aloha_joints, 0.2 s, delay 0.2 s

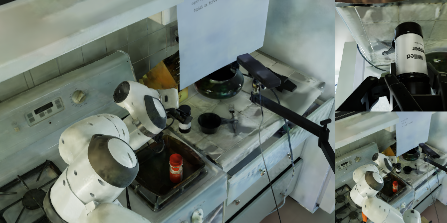R joints 36 49 -73 -119 6 156 68, 526 -433 179, -3 -72 -69, 100 -3 0, 47. Camera -201 274 1095, 57 -49 -66, -66 -75 -1
[0.635, 0.856, -1.276, -2.073, 0.098, 2.719, 1.180, 0.52]

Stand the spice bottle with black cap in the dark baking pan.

[1.001, 0.817, -1.416, -2.238, 0.098, 2.609, 1.271, 0.07]
